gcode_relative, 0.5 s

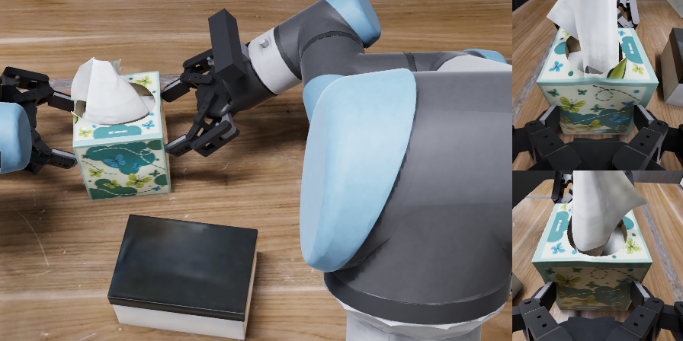R 624 81 87, -7 82 -57, 100 8 0, 85. L 614 209 87, 6 -81 -58, -100 -8 0, 85. Camera 5 -3 879, 56 -3 -83, -5 -100 0

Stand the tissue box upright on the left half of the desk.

T1 G91 G1 X-13.7 Y-37.9 Z25.6 A0.1 B-0.2 C-1.1 S84.9
T2 G91 G1 X-10.4 Y27.0 Z17.3 A0.1 B-0.1 C-0.3 S84.9
